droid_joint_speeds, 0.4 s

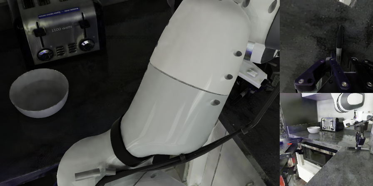R joints -10 37 3 -111 -6 150 16, 622 -66 16, 2 -1 -100, 34 94 0, 27. Camera -216 -111 863, 60 29 -74, 43 -90 0

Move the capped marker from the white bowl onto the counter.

[-0.01, -0.10, 0.01, -0.04, 0.01, -0.04, 0.00, 0.43]
